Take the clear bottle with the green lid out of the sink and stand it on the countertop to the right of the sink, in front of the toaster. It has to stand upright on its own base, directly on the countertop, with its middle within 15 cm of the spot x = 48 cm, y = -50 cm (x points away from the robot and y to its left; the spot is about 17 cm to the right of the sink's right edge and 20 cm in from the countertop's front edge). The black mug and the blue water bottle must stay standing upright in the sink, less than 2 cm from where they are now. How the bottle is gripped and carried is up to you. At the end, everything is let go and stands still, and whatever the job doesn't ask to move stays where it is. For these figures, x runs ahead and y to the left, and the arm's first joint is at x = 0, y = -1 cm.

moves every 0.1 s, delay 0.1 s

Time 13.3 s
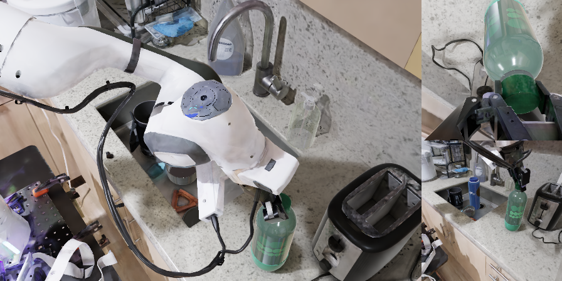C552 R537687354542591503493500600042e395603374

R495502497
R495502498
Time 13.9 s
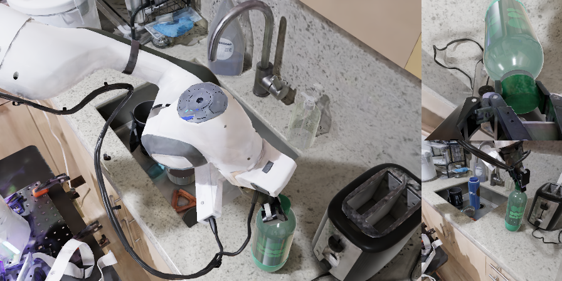C552 R536687353543590503493500600042e395603373

R498503500
R498503500
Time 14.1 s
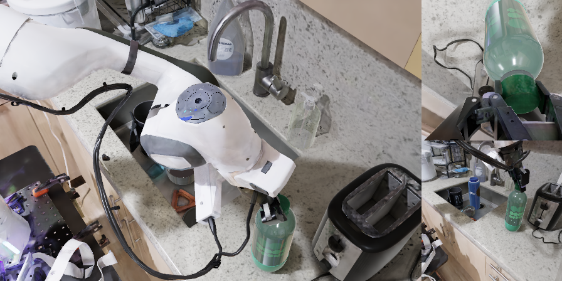C552 R536687353543590503493500600042e394603373

R499503500
R499503500
R499503500
R499503500
R499503500500500501528
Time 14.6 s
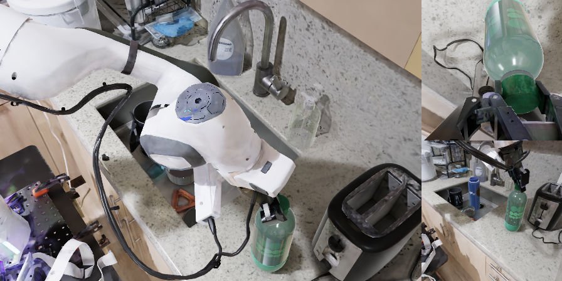C552 R536687353543590503493500600042e394603373

R499503500500500501528
R499503500500500501529
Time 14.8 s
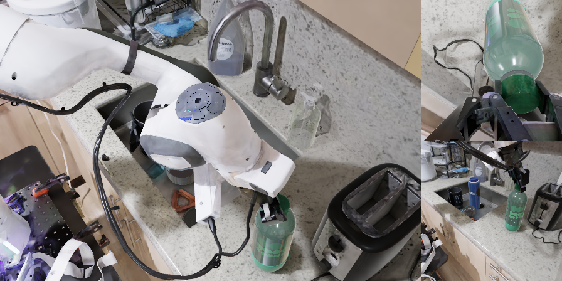C552 R536688353543590503493500600046e394603373

R501499501500501501521
R504494501500501500512
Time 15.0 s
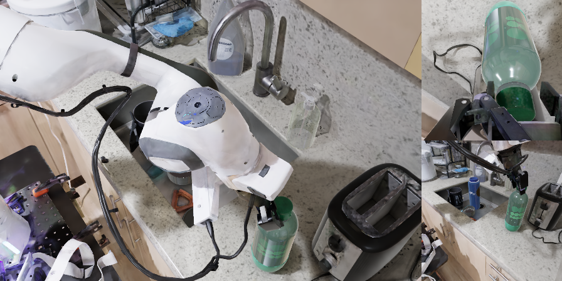C552 R535690353542591503493500600063e394603373

R505492501
R505492501
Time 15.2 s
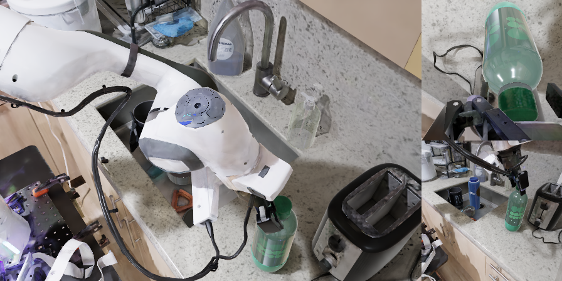C552 R535690353542591503493500600071e394603373

R505493501
R503496501
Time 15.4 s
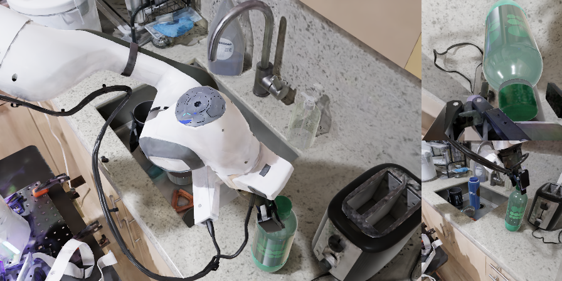C552 R535688353543590503493500600071e394603373

R501499501
hold
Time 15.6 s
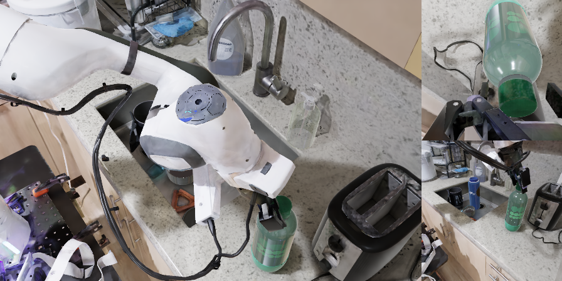C552 R536687353543590503492500600071e394603373

hold
hold
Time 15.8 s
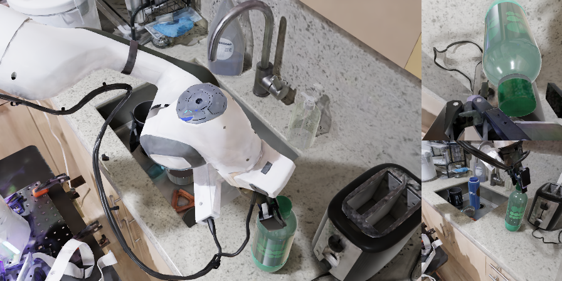C552 R535687353542591503493500600071e394603373

R498489500499500500518
R496477500499500500518
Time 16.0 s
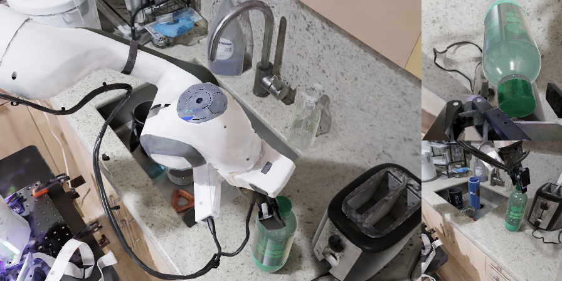C552 R535687353542591503493500600072e394603373

R492460500500500500515
R487448500501500499505
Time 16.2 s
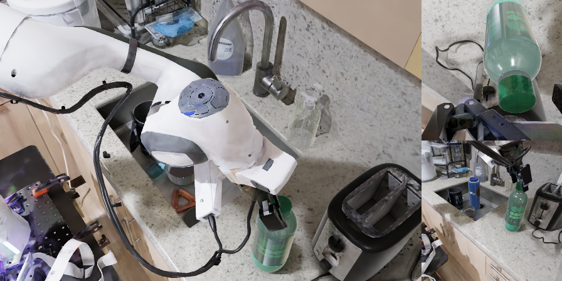C552 R536685353542591502494501600086e394602373

R484445500
R482448500
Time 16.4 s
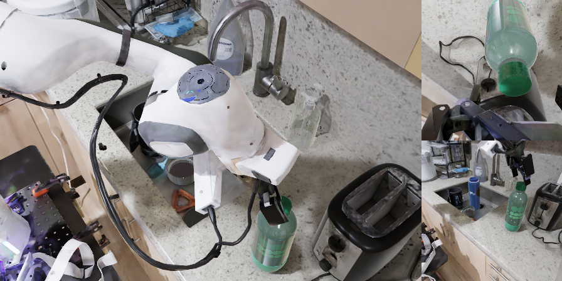C552 R535676353542591501494501600088e391601372

R485465501
R489481502
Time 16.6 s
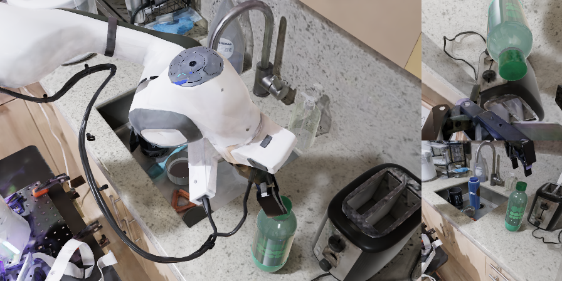C552 R533668352542591502494501600088e387600371

R493494502
R496500502
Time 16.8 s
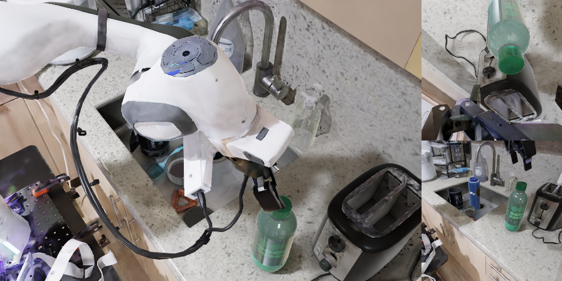C552 R532667352543590502494500600088e386600370

R497501502
R497501502
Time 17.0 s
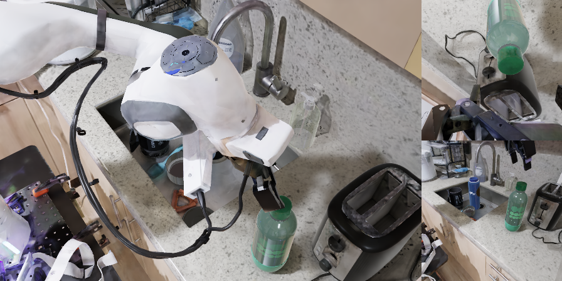C552 R532667353542591502494500600088e386600370

R497501501
R497501501
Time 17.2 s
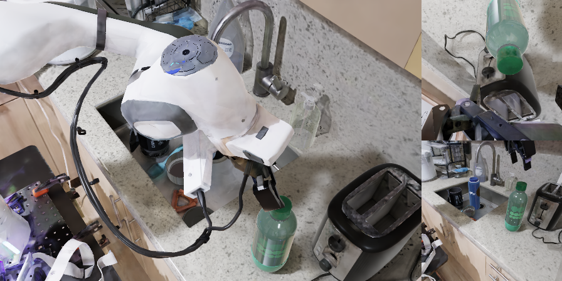C552 R532667353542591502494500600088e386600370

R497501500
R497500500
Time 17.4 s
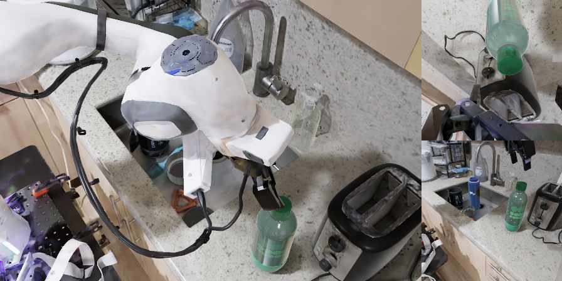C552 R532667353542591502494500600088e386600370

R498499501
R498499501
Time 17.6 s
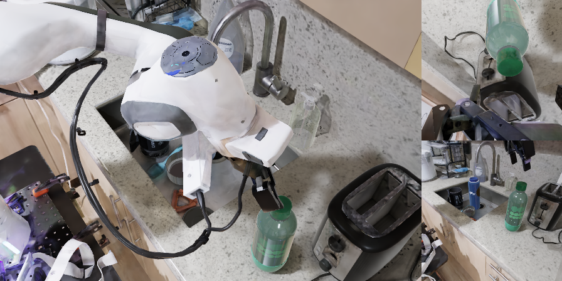C552 R531667353542591503494500600088e386600370

hold
hold
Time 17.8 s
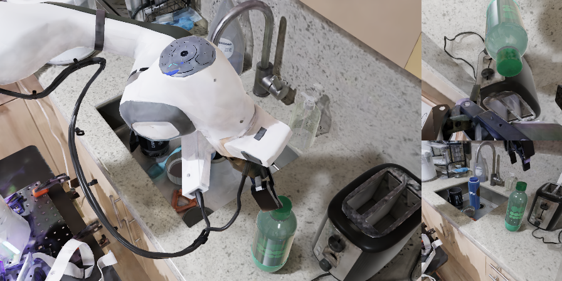C552 R531667353542591503494500600088e385600370

hold
hold
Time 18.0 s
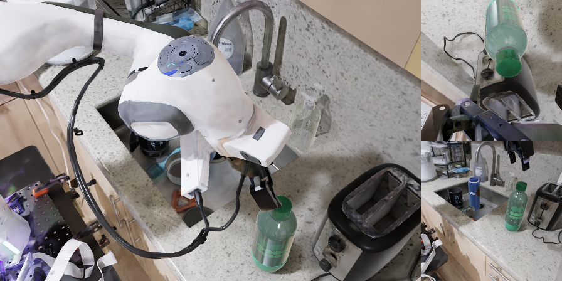C552 R531667353542591503494500600088e385600370

R502500500
R502500500
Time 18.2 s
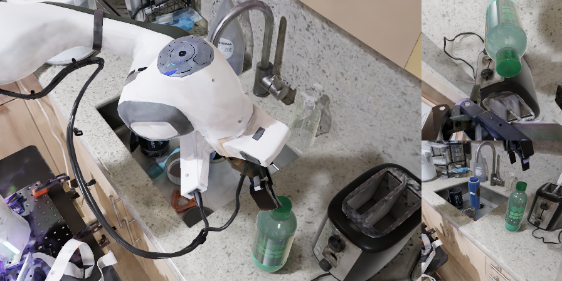C552 R531667353542591503494500600088e385600370

R502500499
R502500499
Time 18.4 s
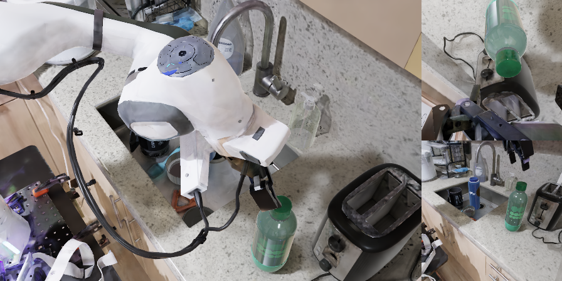C552 R531667353542591503494500600088e385600370

R502500499
R502500499
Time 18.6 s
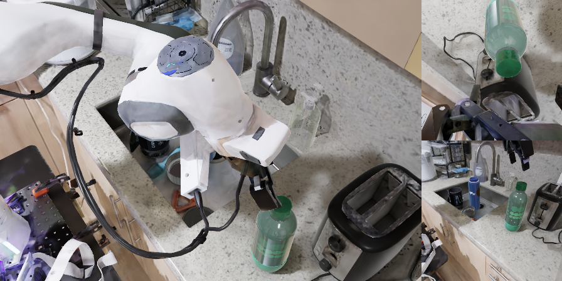C552 R531667353542591503494500600088e385600370

hold
hold
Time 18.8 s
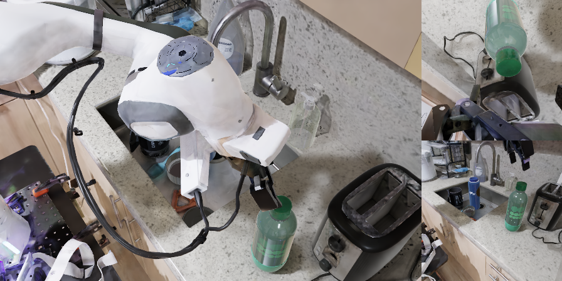C552 R531667353542590503494500600088e385600370

hold
hold
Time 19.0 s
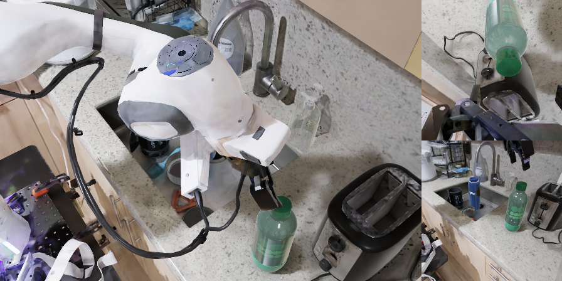C552 R531667353543590503494500600088e385600370

hold
hold
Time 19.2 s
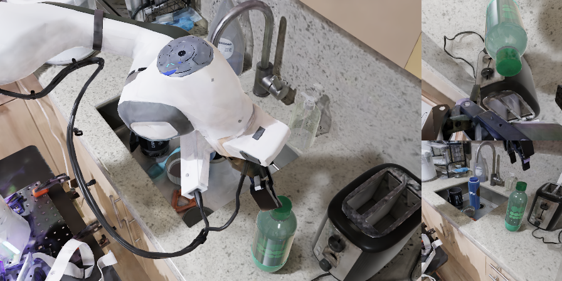C552 R531667353543590503494500600088e385600370

done
